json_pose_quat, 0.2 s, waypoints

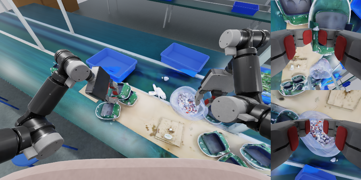R 451 -420 190, 1 0 -100, 17 98 0, 42. L 515 113 173, 24 -30 -92, 94 -17 30, 14. Base. Camera 77 1 808, 61 -2 -79, -1 -100 1
{"right": {"position": [0.451, -0.420, 0.190], "rotation": [0.003, 0.087, 0.996, 0.001], "gripper": 0.042}, "left": {"position": [0.515, 0.113, 0.173], "rotation": [0.196, 0.765, 0.613, 0.001], "gripper": 0.014}, "base": [0.000, 0.000, 0.000]}

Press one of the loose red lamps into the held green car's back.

{"left": {"gripper": 0.013}, "base": [0.009, -0.001, 0.017]}
